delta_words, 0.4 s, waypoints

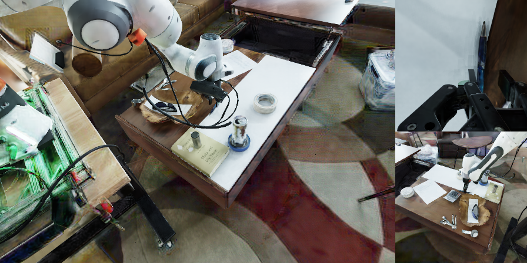R -4 716 725, -2 100 0, -87 -2 50, 34. Camera 746, -9 79 61, 99 12 0

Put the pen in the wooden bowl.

R right 7 down 15 away 3 tipright 1 close 1
